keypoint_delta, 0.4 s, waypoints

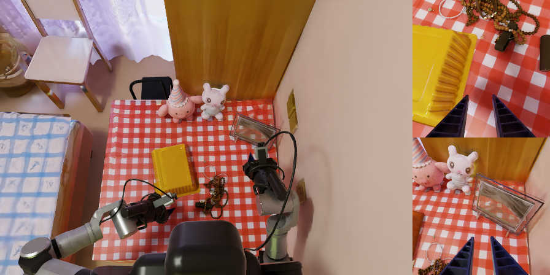R 181 1083 375, -15 57 81, 98 -1 18, 24. L -154 1260 207, 54 78 31, 43 6 -90, 34. Camera 1334, -1 93 38, 100 1 0

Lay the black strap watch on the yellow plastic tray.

R500500500496501499504501500 L584497543464521436506525438
